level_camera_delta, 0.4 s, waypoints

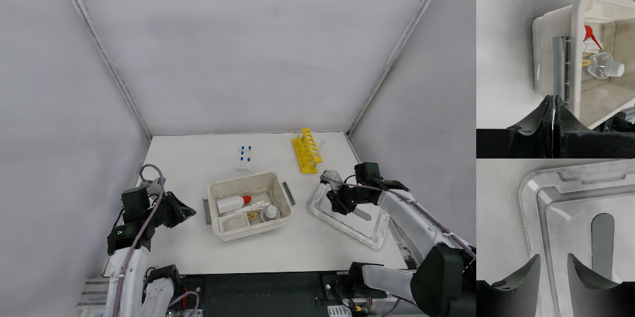R 369 715 339, -30 89 36, 66 -7 74, 25. L -173 624 285, 40 61 69, 73 -66 17, 0. Camera 802, -1 77 63, 100 2 0

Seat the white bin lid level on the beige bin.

R521520461488492499501 L500500500501500500500
